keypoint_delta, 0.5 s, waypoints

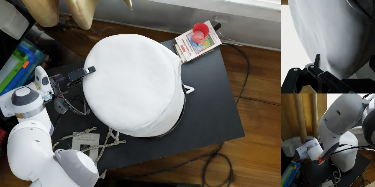R -185 1286 286, 84 33 43, -34 94 -5, 88. Camera 1683, 0 99 16, 100 0 0

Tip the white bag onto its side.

R513538495499509504492506500
